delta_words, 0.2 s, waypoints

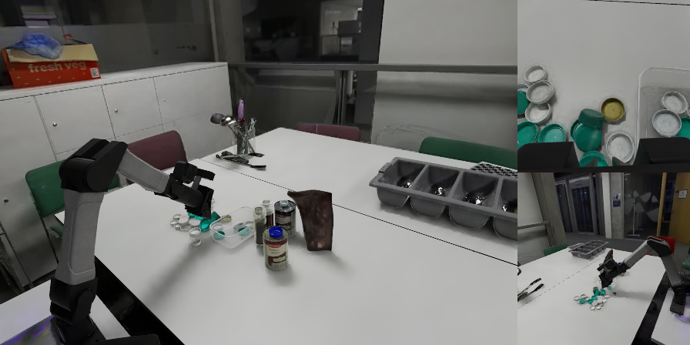R -220 580 924, 40 66 64, 84 2 -54, 16. Camera 640, -2 41 91, 100 6 0

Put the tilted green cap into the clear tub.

R right 2 near 1 tipaway 1 cw 1 tipright 1 open 1
